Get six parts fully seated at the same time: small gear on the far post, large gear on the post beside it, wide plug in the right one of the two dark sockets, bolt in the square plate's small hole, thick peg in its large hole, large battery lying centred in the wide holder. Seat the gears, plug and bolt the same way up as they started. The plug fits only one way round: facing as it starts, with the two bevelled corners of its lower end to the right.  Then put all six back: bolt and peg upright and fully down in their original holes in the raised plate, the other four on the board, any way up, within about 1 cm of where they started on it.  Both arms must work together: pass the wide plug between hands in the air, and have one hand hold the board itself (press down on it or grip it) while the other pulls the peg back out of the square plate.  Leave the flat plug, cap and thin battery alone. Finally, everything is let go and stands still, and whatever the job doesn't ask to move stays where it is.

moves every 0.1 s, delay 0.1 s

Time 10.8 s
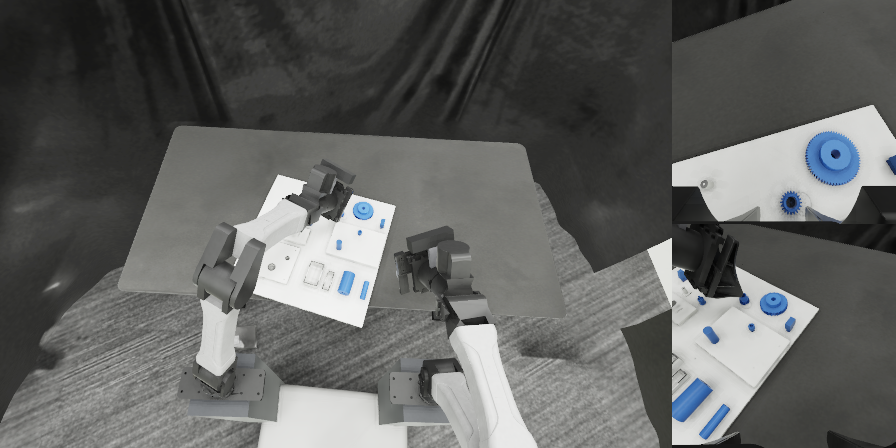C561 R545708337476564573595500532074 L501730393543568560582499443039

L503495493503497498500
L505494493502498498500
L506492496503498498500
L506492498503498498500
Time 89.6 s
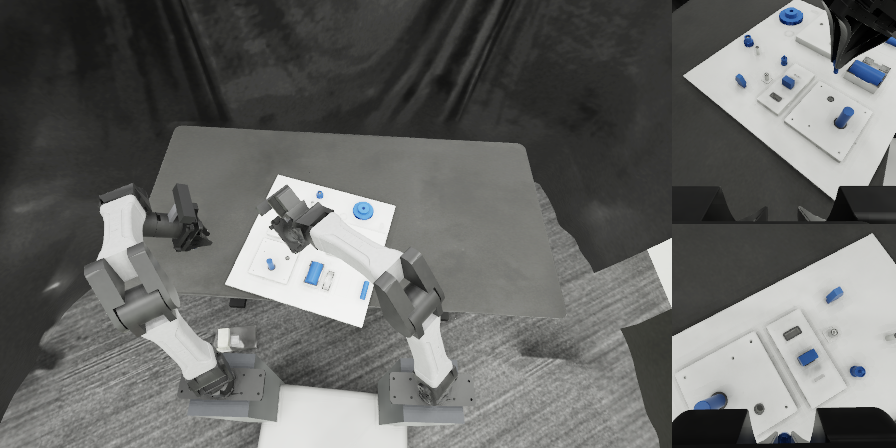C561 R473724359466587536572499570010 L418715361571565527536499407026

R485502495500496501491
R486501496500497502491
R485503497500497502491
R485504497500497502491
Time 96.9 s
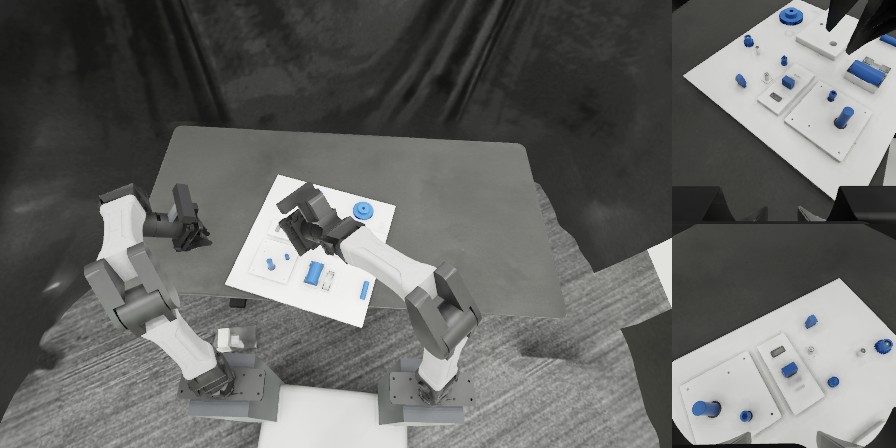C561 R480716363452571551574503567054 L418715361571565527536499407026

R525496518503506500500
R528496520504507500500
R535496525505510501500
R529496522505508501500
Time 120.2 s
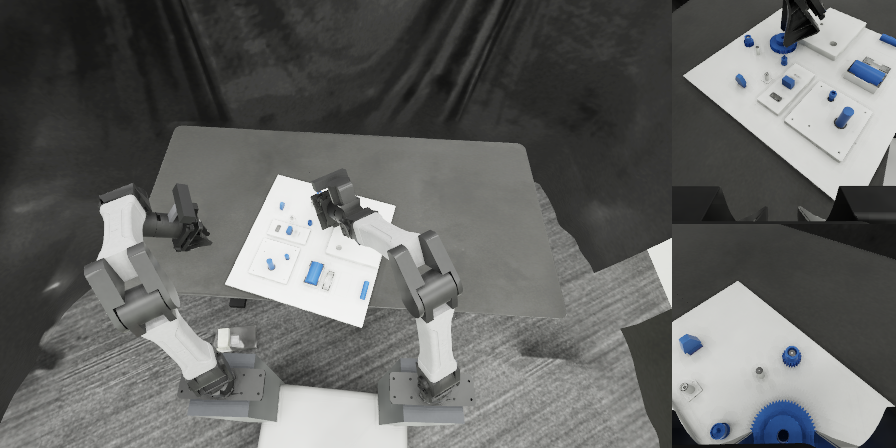C561 R495734391464565567588501547052 L418715361571565527536499407026

R497503502
R498501501
R498499500
hold
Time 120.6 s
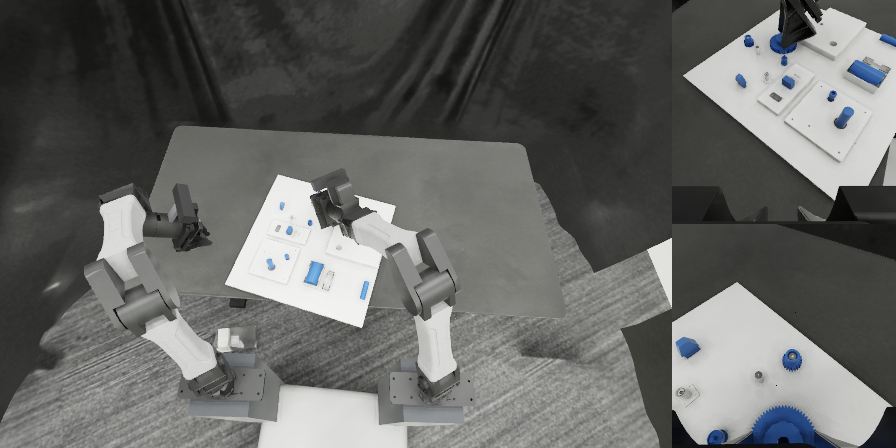C561 R494735392464564567588501547052 L418715361571565527536499407026

hold
hold
hold
hold
R500500500500499500460
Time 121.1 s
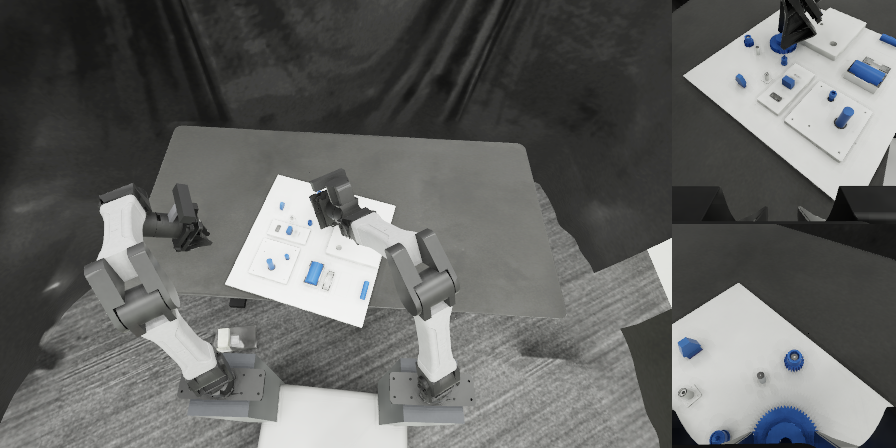C561 R494735392463564567588501547052 L418715361571565527536499407026

R500500500500499500460
R500500500500499500462
R501501499499500500471
R502501499499500499471
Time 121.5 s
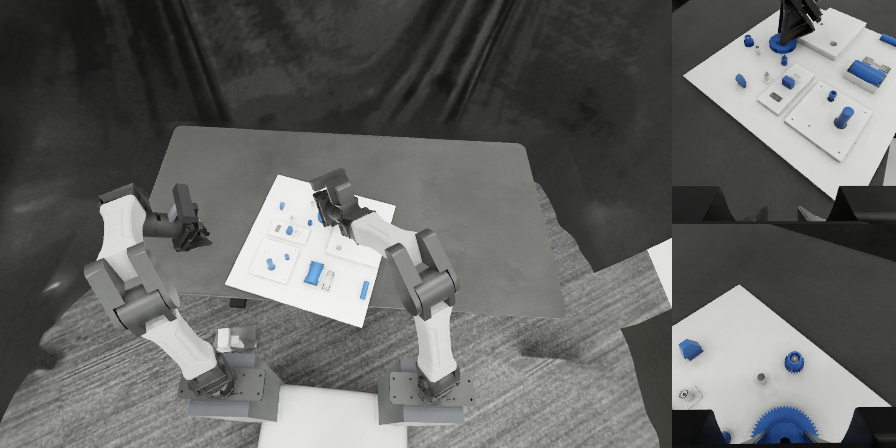C561 R493735392463564568588501547030 L418715361571565527536499407026

R502501500499500499471
R500493500
R499485500
R495470503500501500490
R491459505
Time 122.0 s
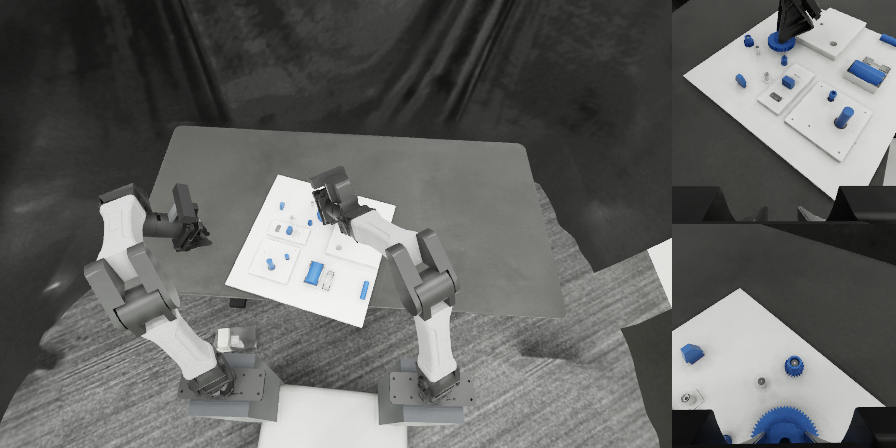C561 R493732393463564567588501547030 L418715361571565527536499407026

R488459508500504500490
R486464509499508500490
R488481510498515499490
R490500510495520498490
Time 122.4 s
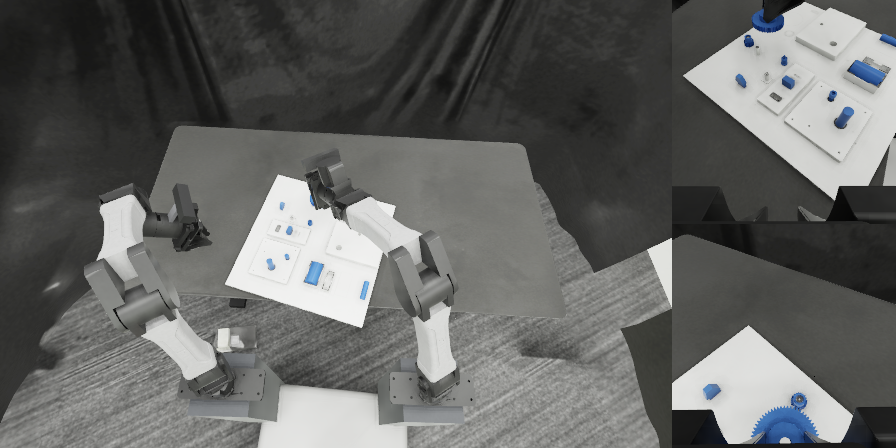C561 R487718398464560571590501544030 L418715361571565527536499407026

R494518508493522497490
R498526506492522497490
R503526502494518497490
R505521500496514498490
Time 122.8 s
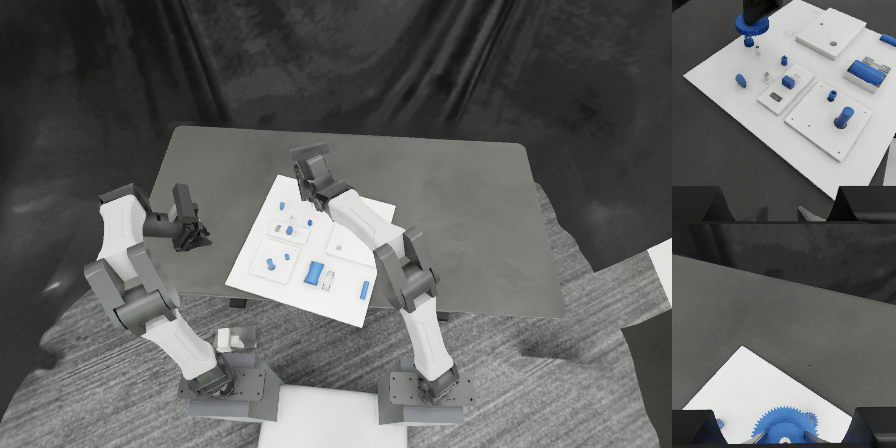C561 R482719403476562575596502529030 L418715361571565527536499407026

R506513499498509499490
R504509499499506499490
R502509499500504499490
R500511498
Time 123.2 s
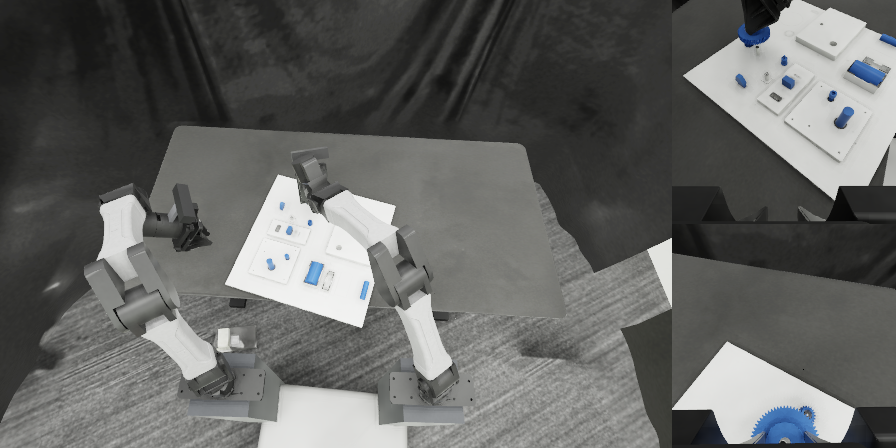C561 R483723403483564575598501521030 L418715361571565527536499407026

R499511498
R499513498
R499514498
R499516498
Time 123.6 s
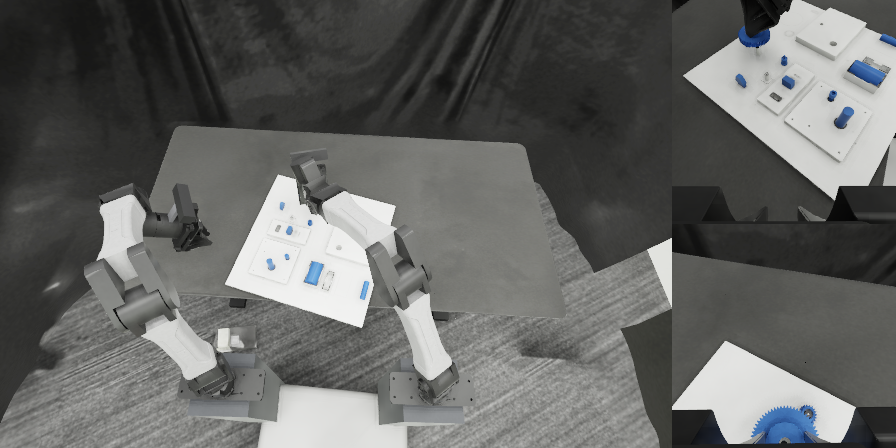C561 R482725403484564575598501520030 L418715361571565527536499407026

R500515497
R500513497
R501510497
R501508498
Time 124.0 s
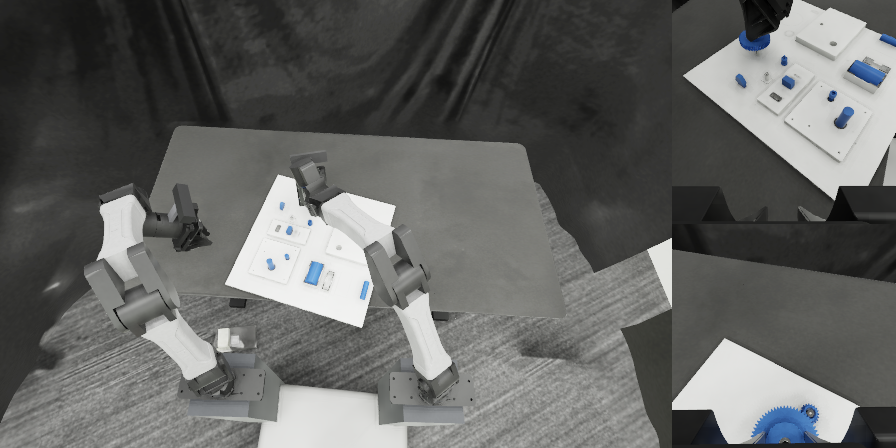C561 R482726403485564575598501520030 L418715361571565527536499407026

R501508498
R501508498
R501507497
R501505498
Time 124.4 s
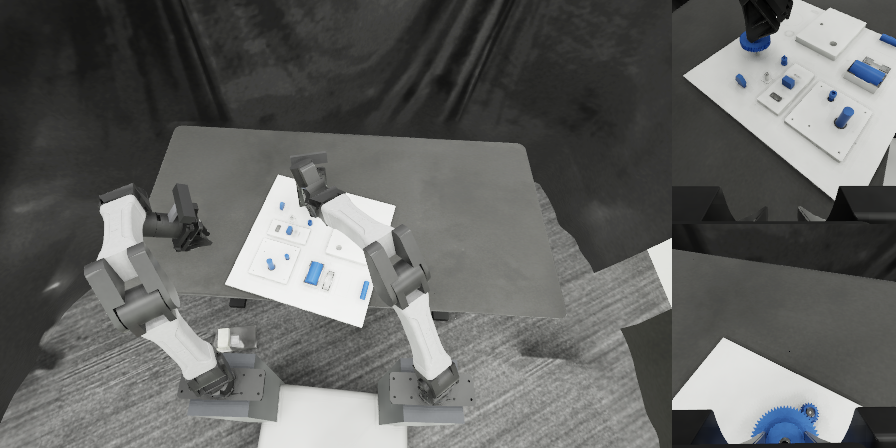C561 R482727402485564575598501519030 L418715361571565527536499407026

R500502499
hold
hold
hold
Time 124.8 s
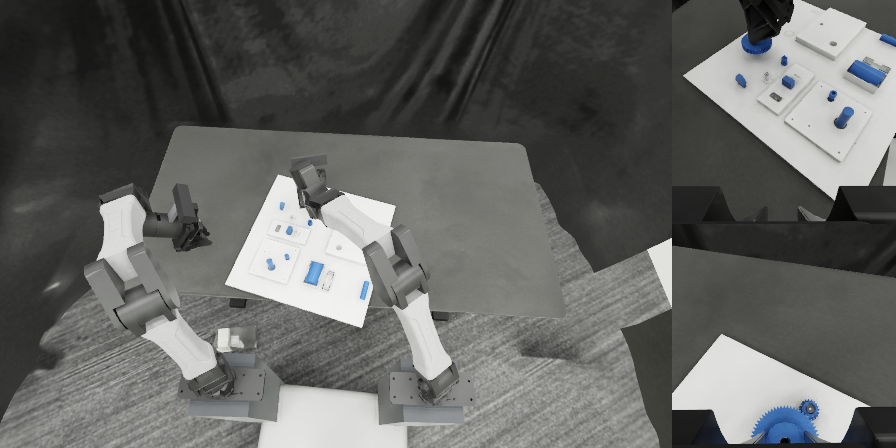C561 R482728402486564575598500518030 L418715361571565527536499407026

hold
R500502499
R500504498
R500506497
R500507496501500500490
R500505497
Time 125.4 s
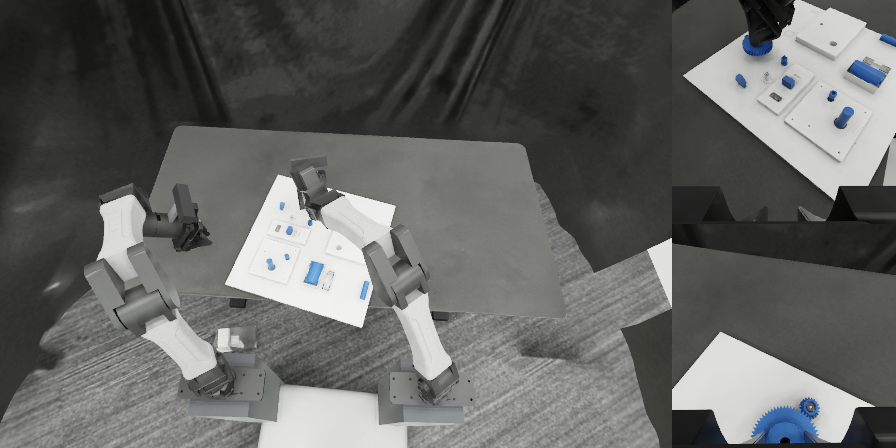C561 R482730402486564575598500518030 L418715361571565527536499407026

R500505497
R501504496
R501504495
R501504495
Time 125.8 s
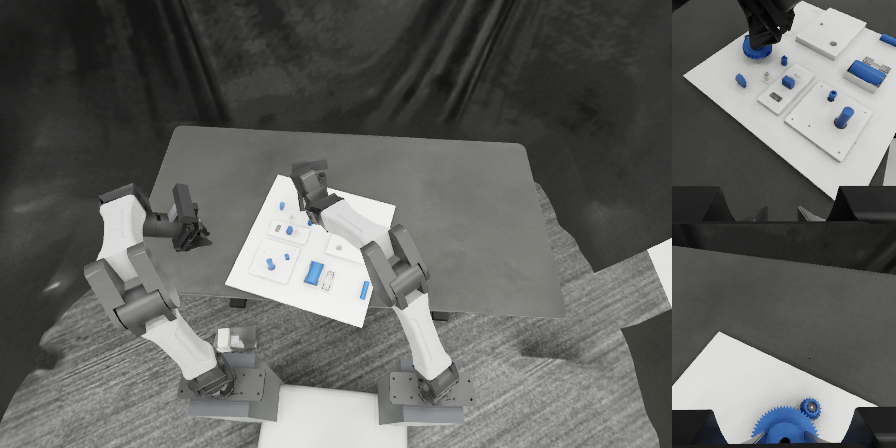C561 R482732402486562577598501518030 L418715361571565527536499407026

R501505495
R501504495
R502505496
R502504496
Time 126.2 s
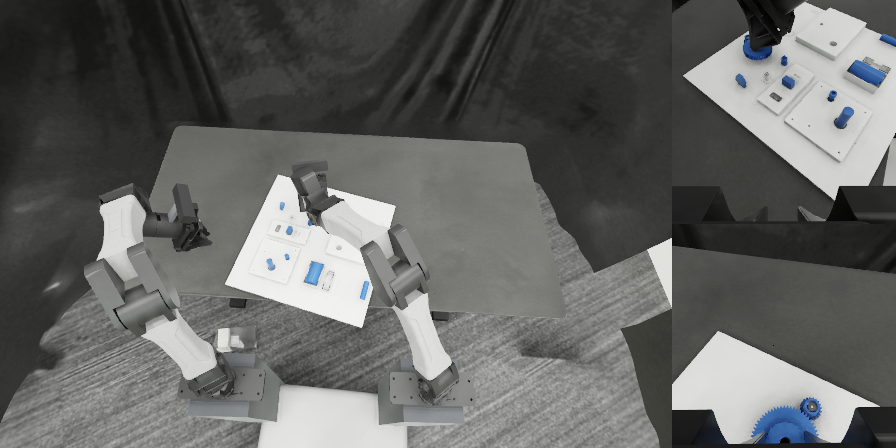C561 R482732402486562577598501518030 L418715361571565527536499407026

R502505497
R503505497
R503506498
R503507499
R503507499
R502508500
R502507500
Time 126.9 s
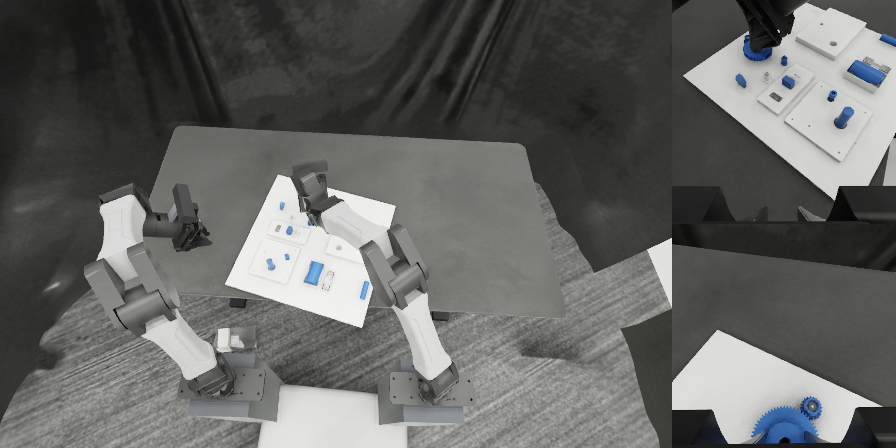C561 R482733402486562577598501518030 L418715361571565527536499407026

R502507501
R501506501
R500504501
R500503500
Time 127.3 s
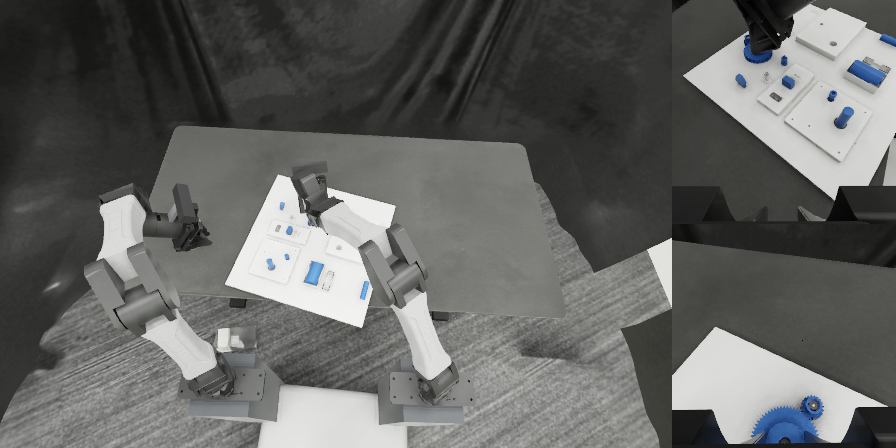C561 R482735402486562577598500518030 L418715361571565527536499407026

R500502500
R500503500
R500503500
R500502500
R500502500
R500502500
R501502500
R501502500
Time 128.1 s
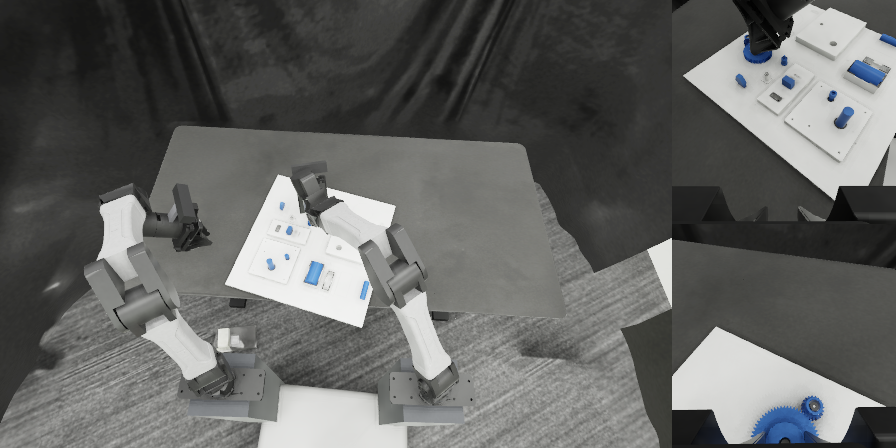C561 R482735402486562577598500518030 L418715361571565527536499407026

R501502500
hold
R501502500
R501502500499501500518
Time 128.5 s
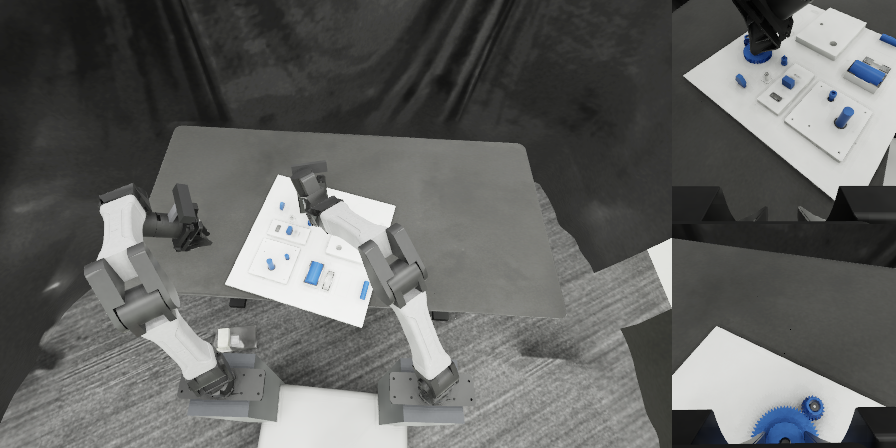C561 R482735402485563577598500519030 L418715361571565527536499407026

R501502500499501500518
R501502500500501500517
R501501499
R502501498
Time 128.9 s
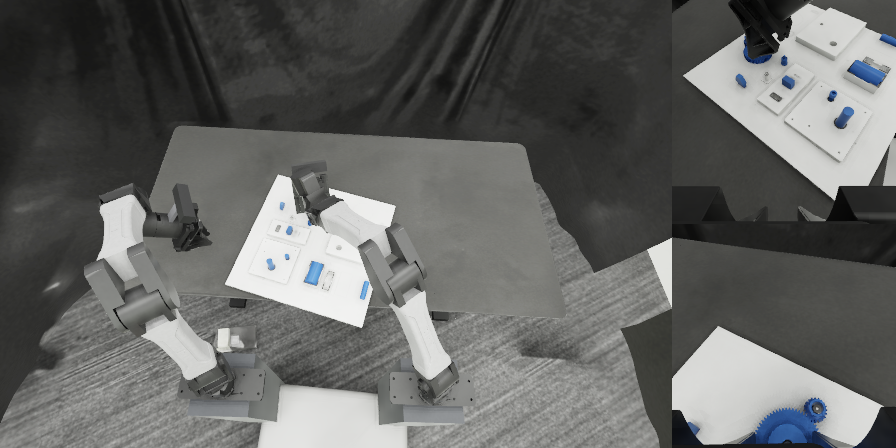C561 R482735403485563576598501519047 L418715361571565527536499407026

R501501498
R501501498
R501501498
R501491498
R500482497
R500468492
R500455487500500499500
R501448476498502500500
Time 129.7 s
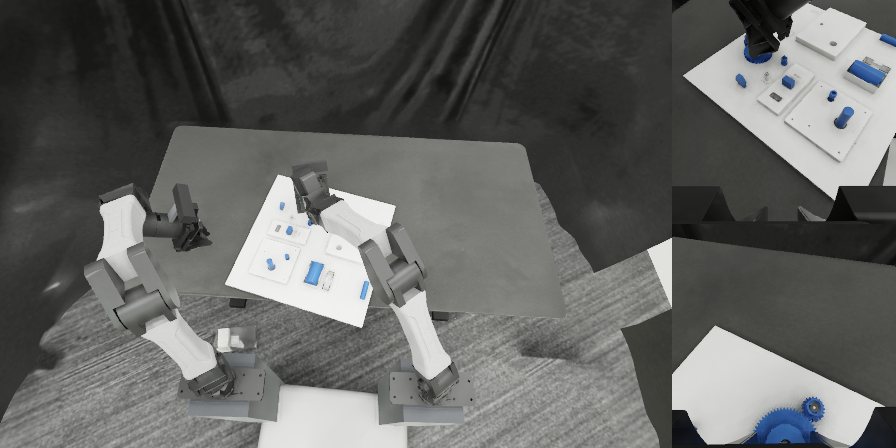C561 R482735402486564575598500518045 L418715361571565527536499407026

R498442467498503502500
R495442470500504503500
R497453465497507504517
R502468459492510503516
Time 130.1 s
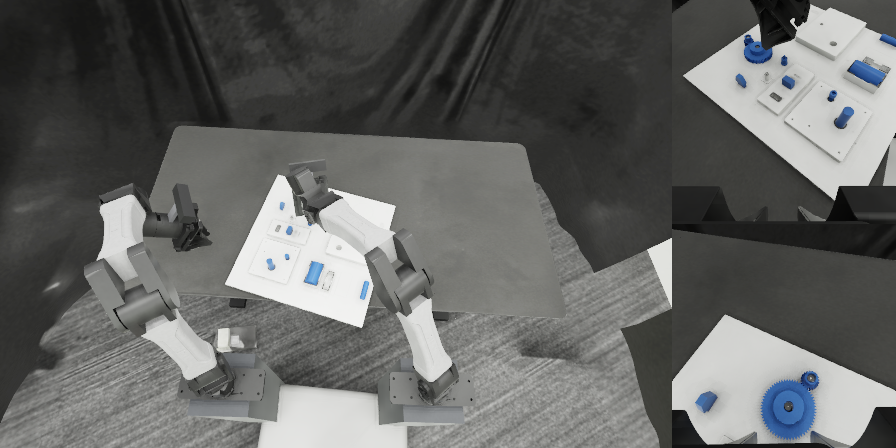C561 R482726393488569572599500516050 L418715361571565527536499407026

R506480460490511502507
R508483457488513502500
R507480454488514502500
R506476458490513503500
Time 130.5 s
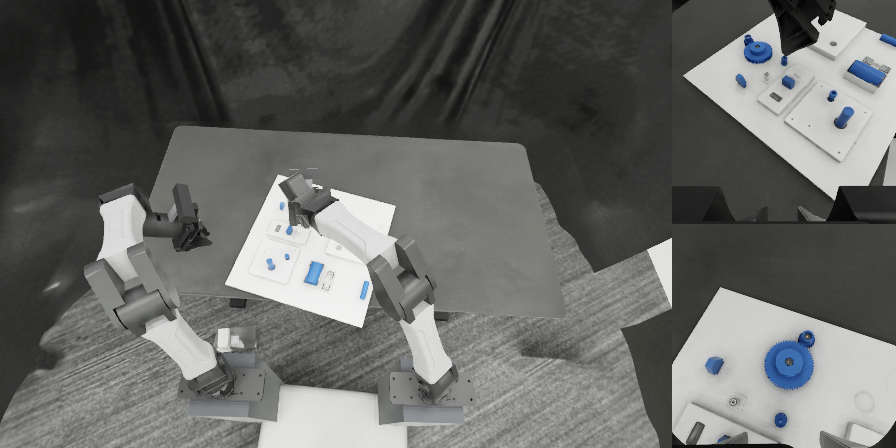C561 R483727381495578563600501506061 L418715361571565527536499407026

R504472457490514504500
R503470457490514505500
R502470462492513505500
R500471460491514505500
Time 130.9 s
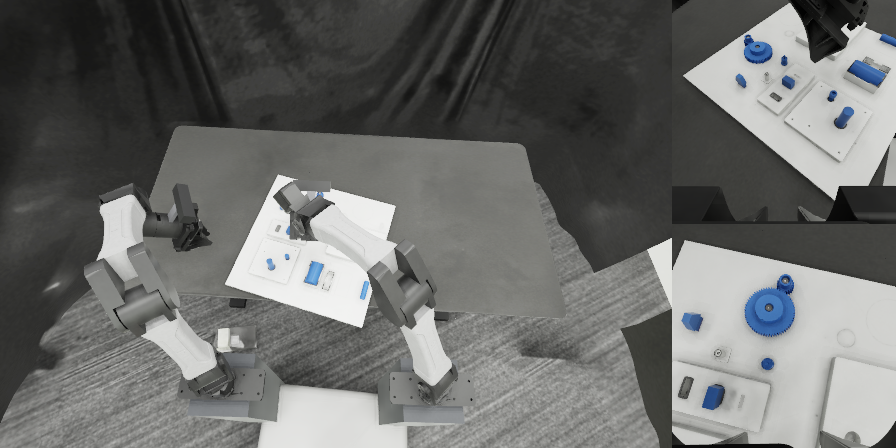C561 R485727367504586550600499493061 L418715361571565527536499407026

R498472458490514506500
R497472461491513507500
R497480462492512507500
R497486467493511508500
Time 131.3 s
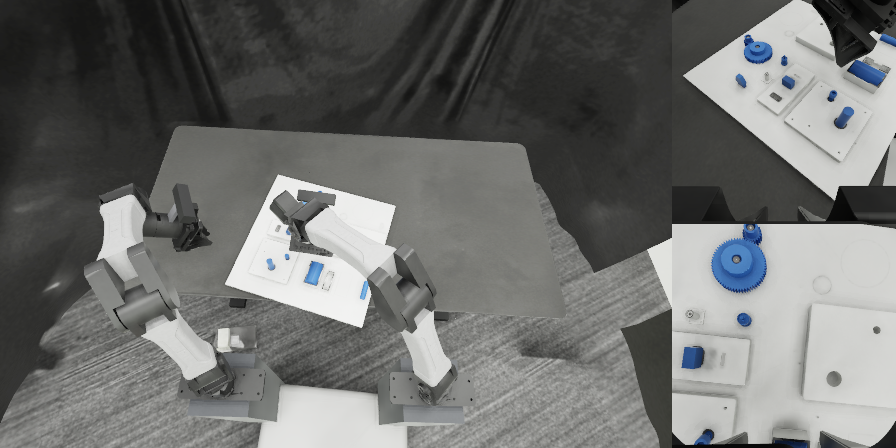C561 R486727355511592538598496480061 L418715361571565527536499407026

R497491471494509507500
R496497478496507506500
R494497486498504506500
R492494492501503507500
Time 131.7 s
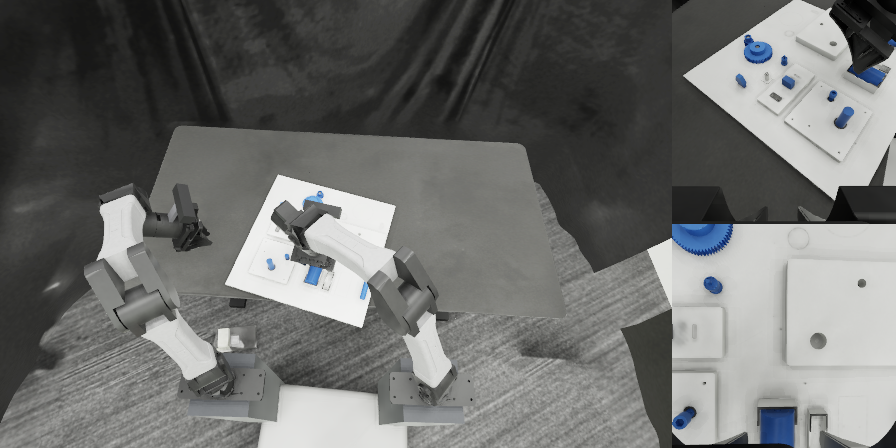C561 R488730346514595528596494472061 L418715361571565527536499407026

R490492498503501507500
R488492502504500508500
R487491504505500508500
R487490505505500508500
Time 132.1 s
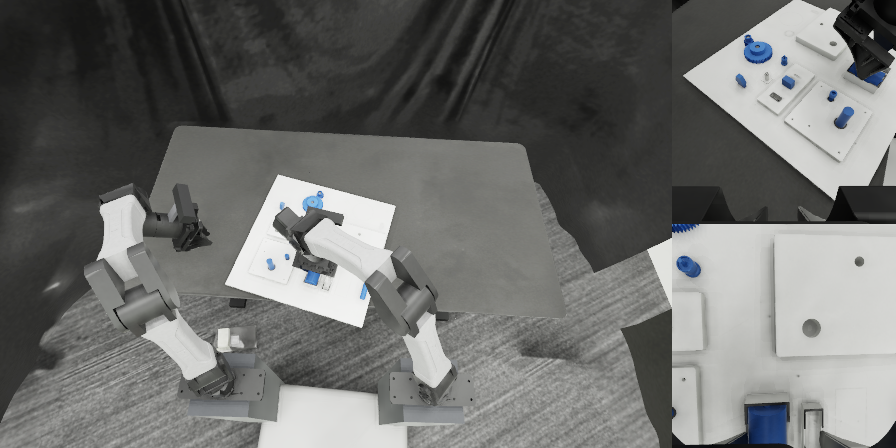C561 R489733344515596525595493470061 L418715361571565527536499407026

R487492505505500507500
R487495505505499507500
R487498505504499507500
R487499505504499507500
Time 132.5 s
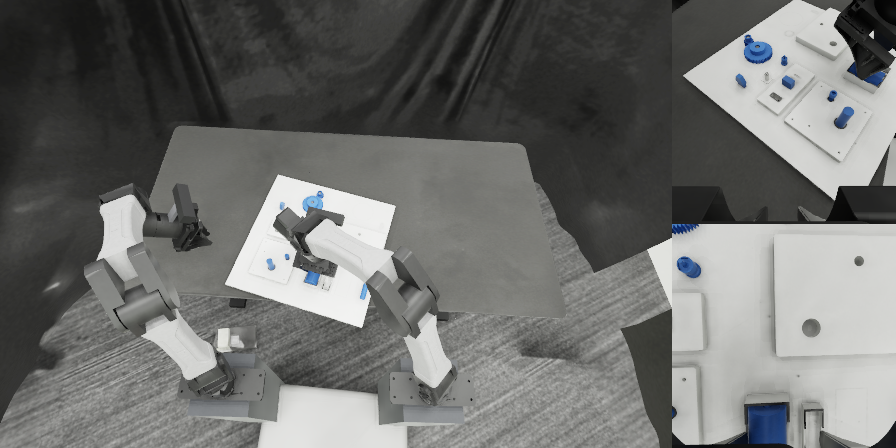C561 R489733344514596526595494469061 L418715361571565527536499407026

R487499505504499506500
R487499505504499506500
R487499505504499506500
R487499505504499506500
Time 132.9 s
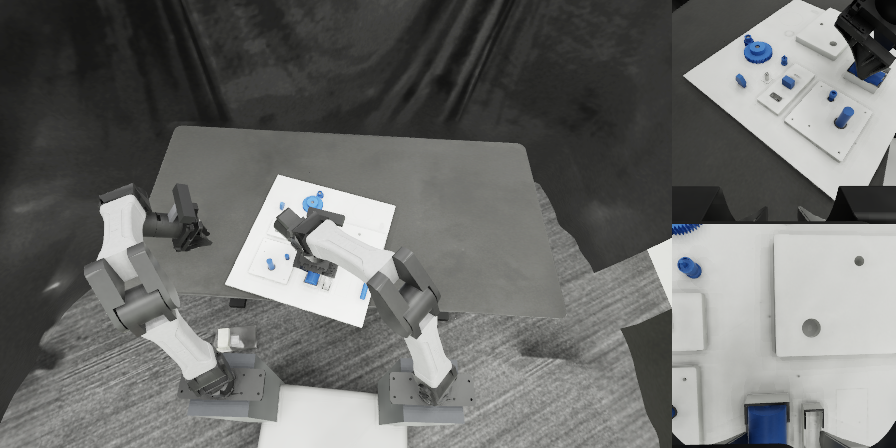C561 R489734344514595526595495469061 L418715361571565527536499407026

R487499505503499506500
R487498505503499506500
R487498505503499506500
R487498505503499506500
R487498505503499506500
R487499505503499506500
R487499505503499506500
R488498505504499505500
R488498505504499505500
R492493504504500505500
R496488503503500506500
R499478501503500505500
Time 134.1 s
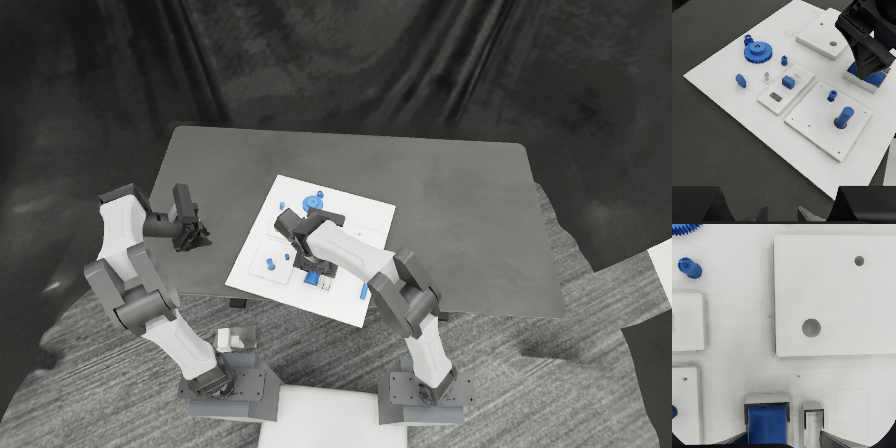C561 R489734344513595527595495469061 L418715361571565527536499407026

R502468500503500505500
R502463498503500504500
R502459497503500504500
R501463499503499504500
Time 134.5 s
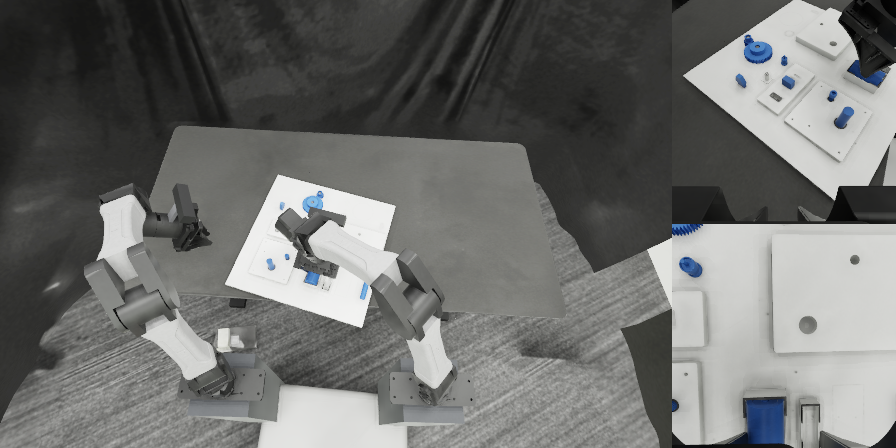C561 R489731343513596527595496469061 L418715361571565527536499407026

R499469501503499504500
R498475502503499504500
R498477502503500504500
R497477503503500504500
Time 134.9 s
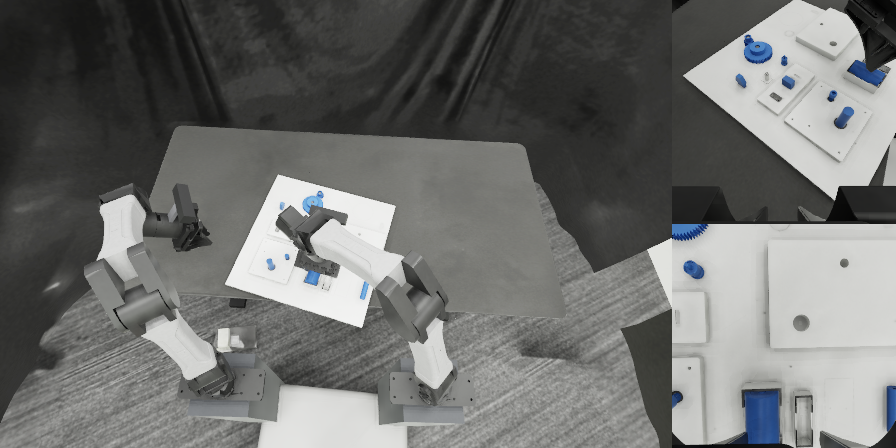C561 R490729342513596526595496469061 L418715361571565527536499407026

R497477503504500504500
R497479503504499504500
R499485502503499503500
R500494501
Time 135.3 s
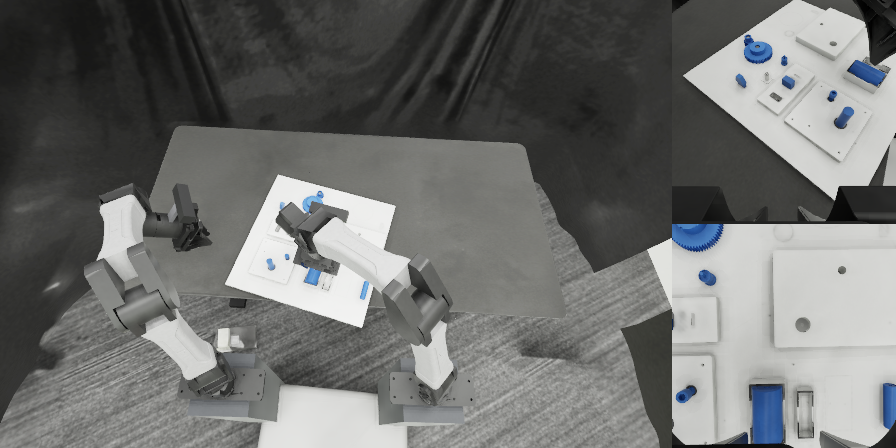C561 R489724343509595529595500469061 L418715361571565527536499407026

hold
R501505499
R501505500
R501505500
R501504500
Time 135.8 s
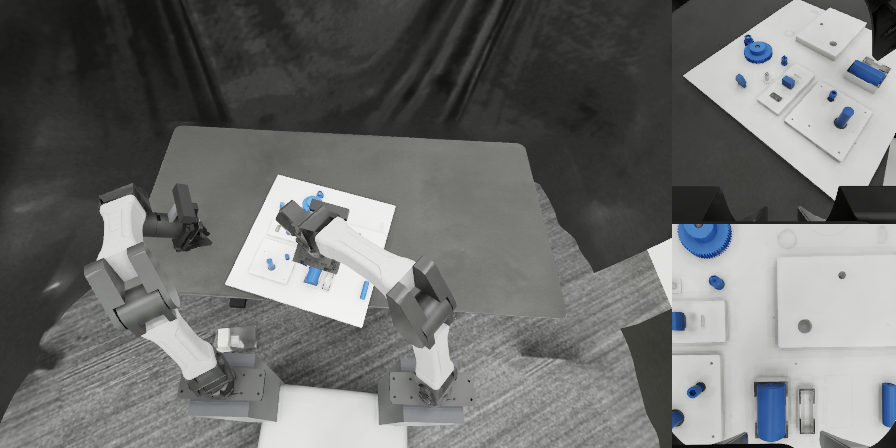C561 R489722343508595530595502470061 L418715361571565527536499407026

R501504500
R501504500
R501504500
R501504500
R500504500
R500503500
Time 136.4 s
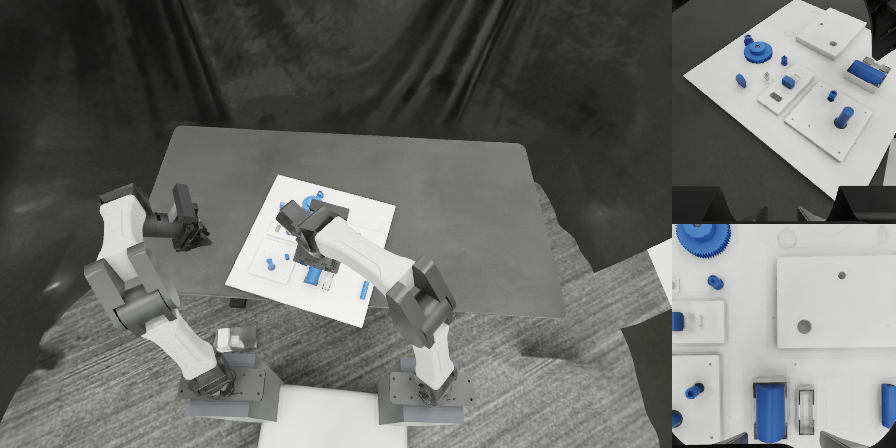C561 R489722343508595530595501470061 L418715361571565527536499407026

hold
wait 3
R494504502
R488509504
R486514505
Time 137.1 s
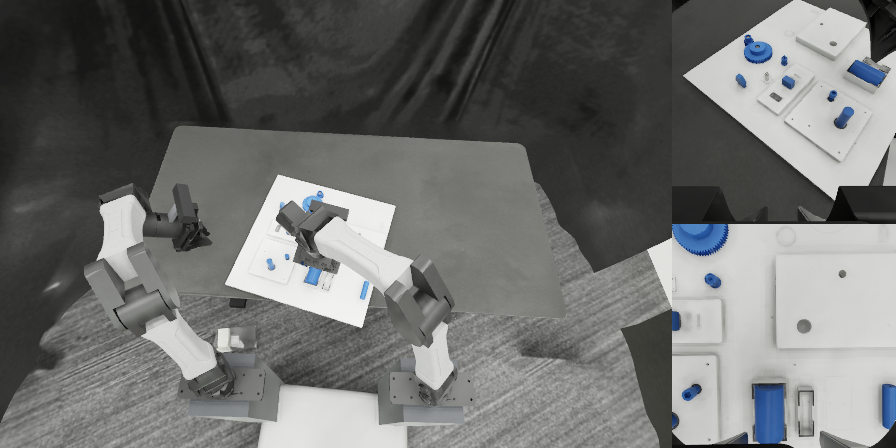C561 R489724343509595529595500470061 L418715361571565527536499407026

R486515506
R489509505
R490507505503501503500
R492506504503501503500
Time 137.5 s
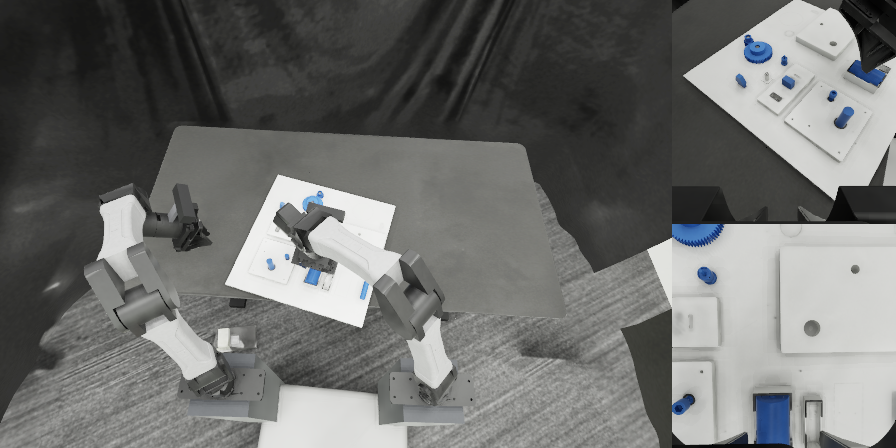C561 R488728344511596527595498470061 L418715361571565527536499407026

R493509503
R496509501
R497510501
R497511501
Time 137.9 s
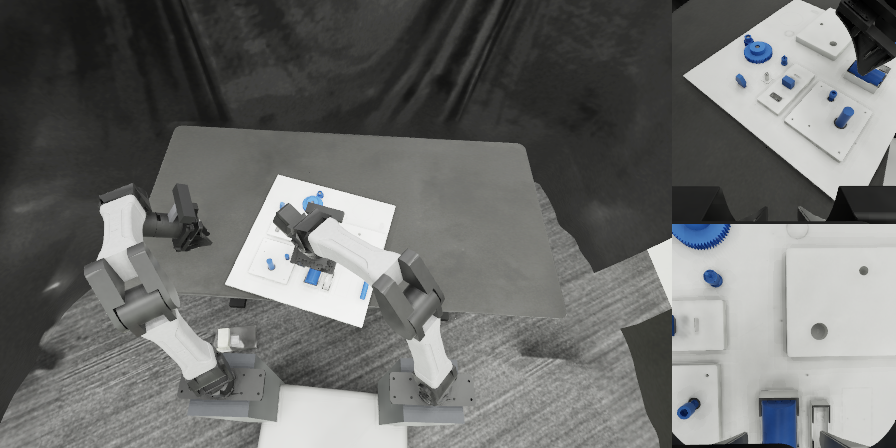C561 R487730345509595529595500470061 L418715361571565527536499407026

R497513500
R497511500
R497508499
R496505500
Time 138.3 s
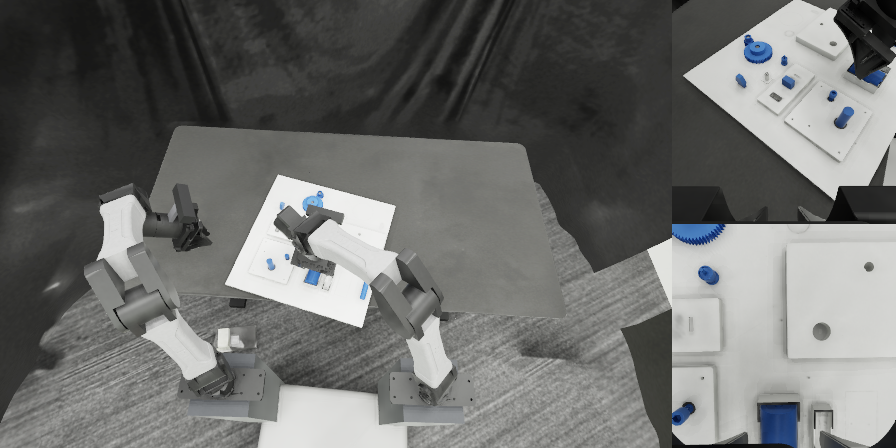C561 R487732345509595529595500470061 L418715361571565527536499407026

R497504499
R497503499
R497503498
R498502499
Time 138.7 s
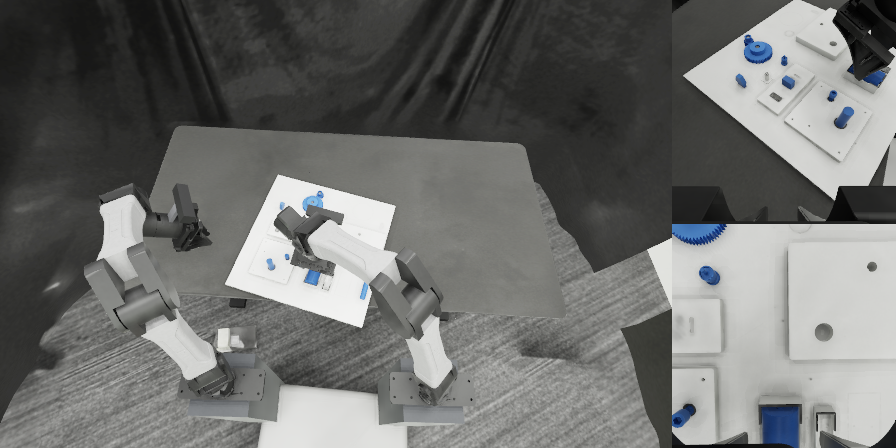C561 R487733345509595529595500470061 L418715361571565527536499407026

R499502500
hold
hold
hold
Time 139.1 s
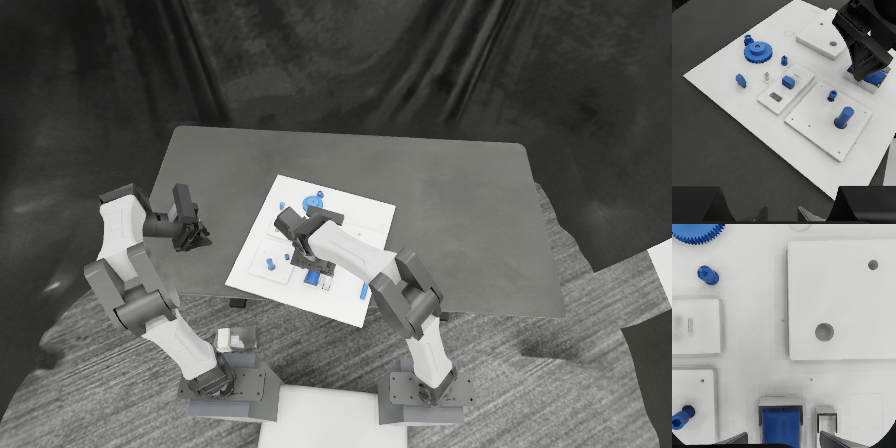C561 R486733345509595530595501469061 L418715361571565527536499407026

hold
R498501498
R496502497
R497502497
R498501498
hold
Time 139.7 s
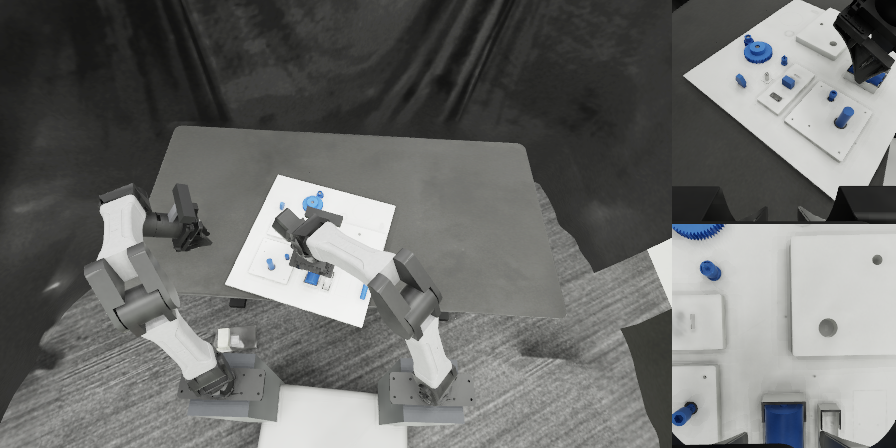C561 R485733345508595530595501469061 L418715361571565527536499407026

hold
R501501500500499499460
R501500500500499499460
R501500500500499499460
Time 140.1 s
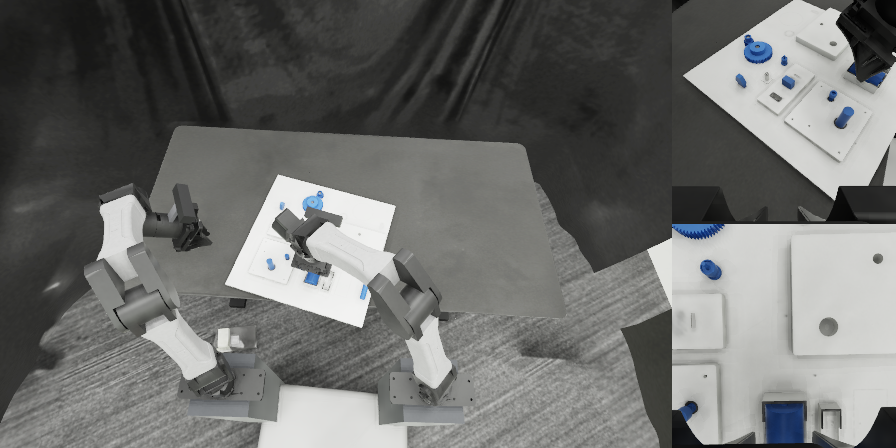C561 R485734345508595530595501469039 L418715361571565527536499407026

R500500500500499499471
R500500501500500500472
R500500501500500500472
hold
